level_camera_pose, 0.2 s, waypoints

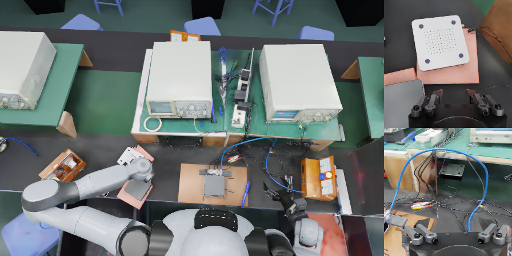R 386 1149 249, -18 56 81, 98 0 21, 90. L -252 1238 337, -12 95 30, 65 -15 75, 41. Camera 1307, 0 91 42, 100 0 0
R596787312482556581598500521090 L437810334488595530565485575041

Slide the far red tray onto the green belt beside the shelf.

L437812335487595528564487576056
